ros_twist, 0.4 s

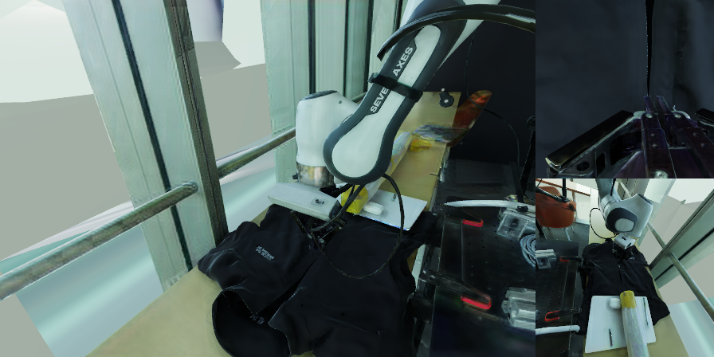R 567 155 58, 0 1 -100, 100 -1 0, 7. Camera 339 608 474, 57 -71 -42, -80 -60 -8

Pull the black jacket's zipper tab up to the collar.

twist: {linear: {x: 0.005, y: 0.114, z: -0.001}, angular: {x: 0.00, y: 0.00, z: 0.00}}
gripper: {position: 0.000}
